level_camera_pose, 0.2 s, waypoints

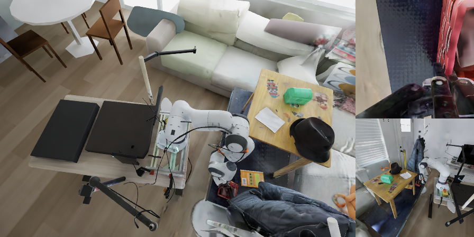R 333 1425 159, -3 97 -25, 93 -7 -37, 4. Camera 1499, 0 88 48, 100 0 0
R583856290497597475593493463004

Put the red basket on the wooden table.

R581858292495597475593495463000
